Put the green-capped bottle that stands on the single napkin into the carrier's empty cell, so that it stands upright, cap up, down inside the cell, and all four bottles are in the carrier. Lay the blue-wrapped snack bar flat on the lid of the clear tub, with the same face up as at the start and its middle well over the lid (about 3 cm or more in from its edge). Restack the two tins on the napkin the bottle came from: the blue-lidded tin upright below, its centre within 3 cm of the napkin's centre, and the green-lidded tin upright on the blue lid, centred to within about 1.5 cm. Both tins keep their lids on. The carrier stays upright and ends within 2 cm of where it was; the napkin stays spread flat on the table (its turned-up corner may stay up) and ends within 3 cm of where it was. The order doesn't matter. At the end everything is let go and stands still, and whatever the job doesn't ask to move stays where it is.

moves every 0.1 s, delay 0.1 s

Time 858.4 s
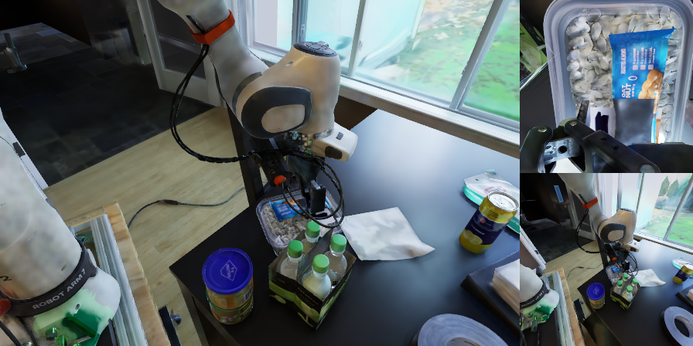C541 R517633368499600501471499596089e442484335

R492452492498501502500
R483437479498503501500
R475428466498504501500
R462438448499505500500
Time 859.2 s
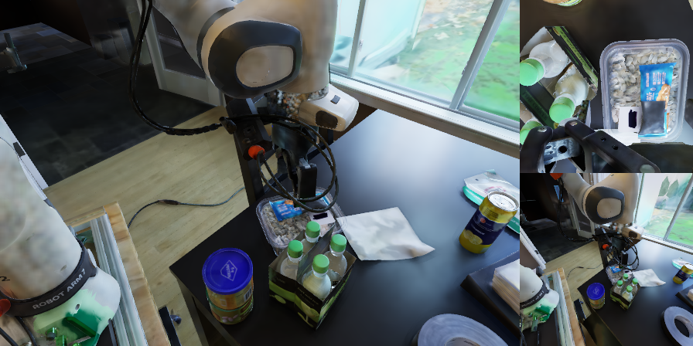C541 R507607350498600500475499597089e417476311

R456506430500504497500
R465511445500503497500
R475513457
R484512472500500498500
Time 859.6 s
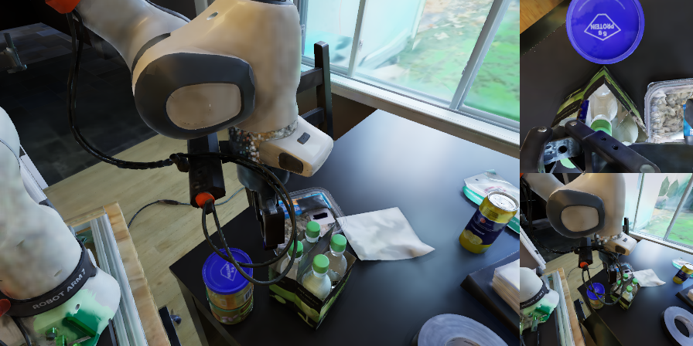C541 R495608330499600500480500598089e402477300

R489511481500500500500
R495507488
R500504491
R503502493
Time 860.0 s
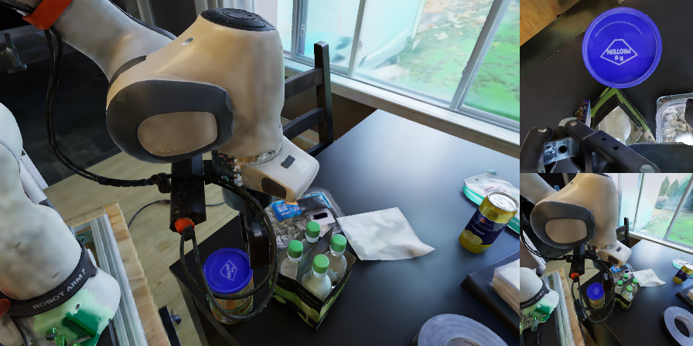C541 R491611325498600501481498598089e398478298

R503502493
R503502493
R503502493
R503501494
R502501496
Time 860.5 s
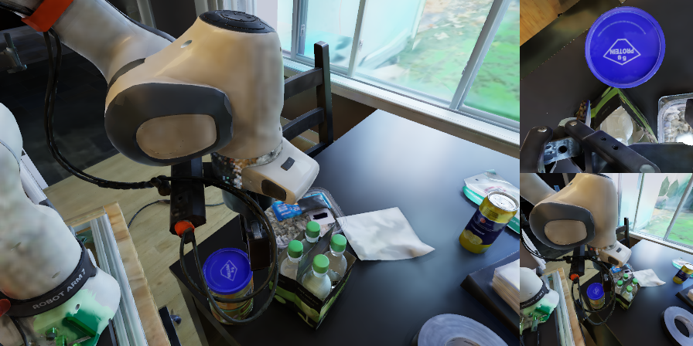C541 R491612324499600501480499598089e398478298

R501501498
hold
hold
hold
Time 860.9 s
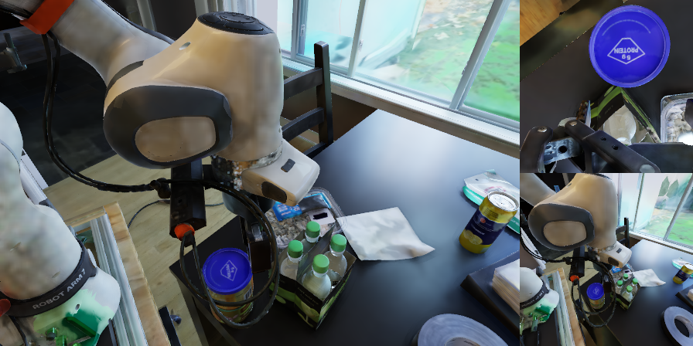C541 R491612324499600501480499598089e399478298

R502506499500500499500
R503512499500500498500
R500525498
R497536496
R493540496499500503500
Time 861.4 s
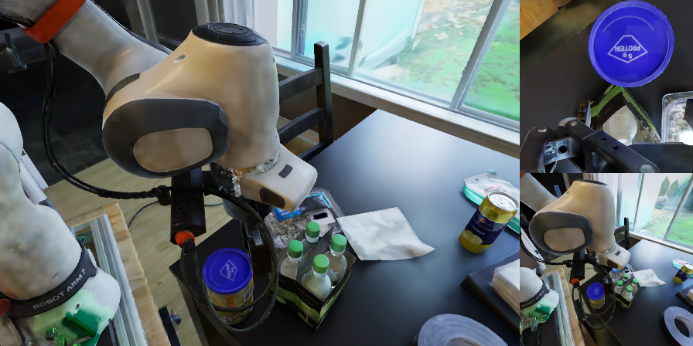C541 R492615324502600502480499598089e401477299

R491540495498500505500
R487533495497500508500
R485526497497500509500
R483518499498500509500
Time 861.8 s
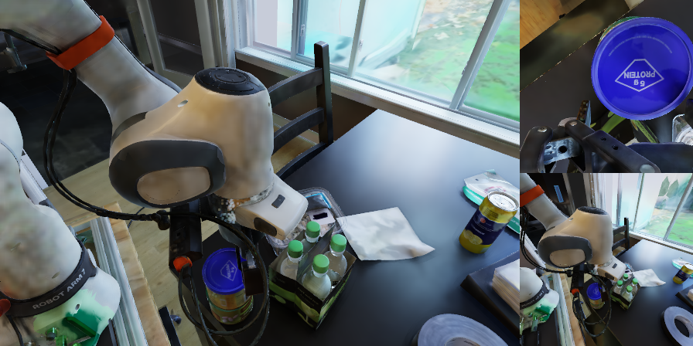C541 R488626321498600500480500598089e411476303

R484511500499500509500
R483507500500501508500
R480505500500501509500
R484502501500501507500
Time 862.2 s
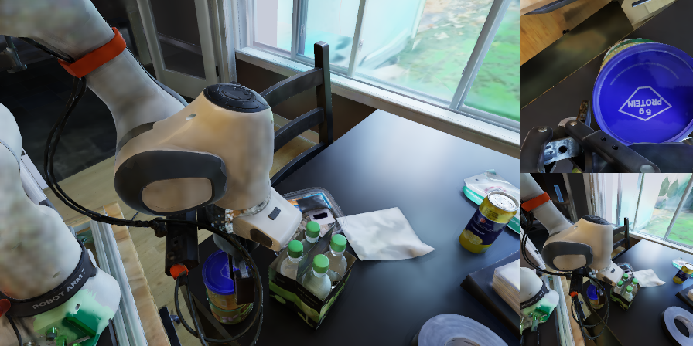C541 R483630320492600497479501598089e415476305

R488501502500501506500
R493500503501501504500
R495499504501501504500
R495499504501501504500
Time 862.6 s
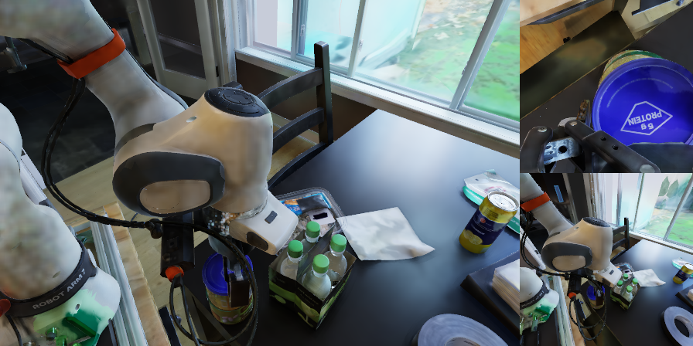C541 R481630319489599497479501598089e415476305

R495499504501501503500
R497498504
R500498503
R501498502
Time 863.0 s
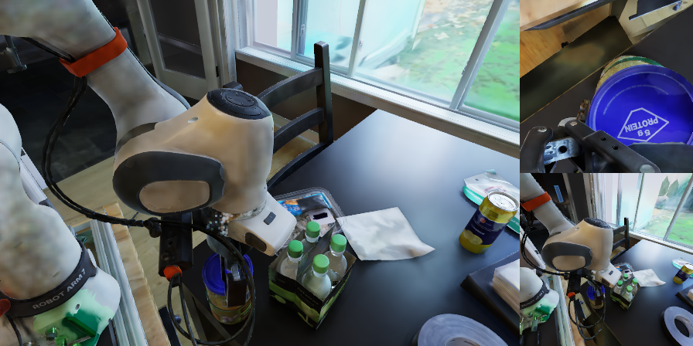C541 R479631320487599497479500598089e415476305

R502498501
R502498500
R502498500
hold
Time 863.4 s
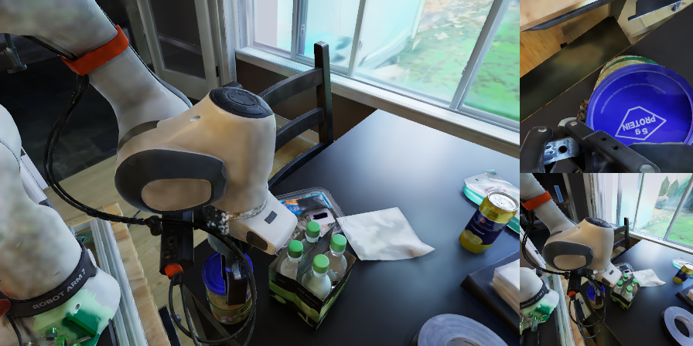C541 R480630320486599498480500598089e415476305

hold
hold
hold
R499500500500500500460
R499500500500500500460
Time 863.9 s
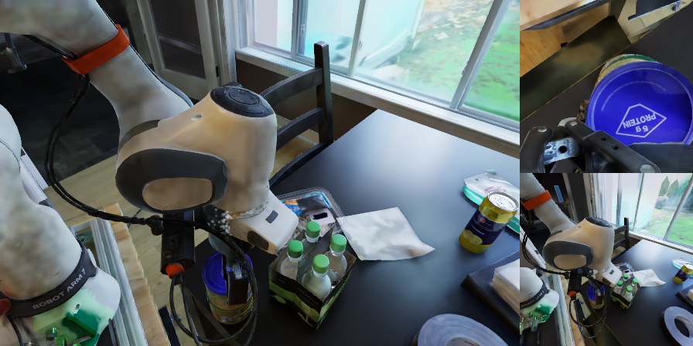C541 R480630320486599498480500598087e415476305

R499500500500500500460
R499500500500500500460
R497492500500500501460
R495485500500500502460
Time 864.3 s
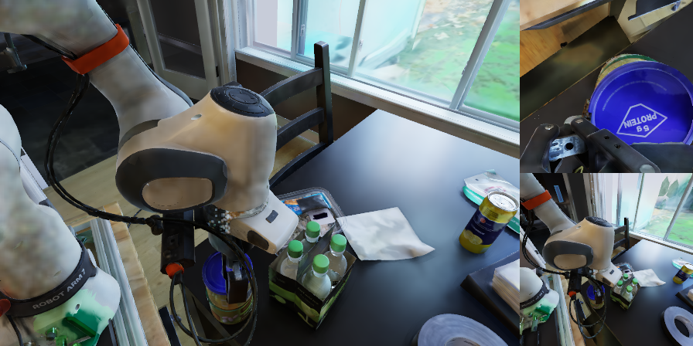C541 R480630320486599498480500598082e414476305

R500462501
R507441503
R523423508
R534413512500501496490
